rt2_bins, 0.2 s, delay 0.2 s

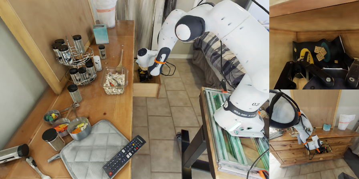R 496 -457 -231, -12 -43 -90, -19 90 -40, 88. Camera 387 509 507, 17 -71 -69, -97 -24 0

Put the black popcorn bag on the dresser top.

0 128 128 128 128 128 128 0
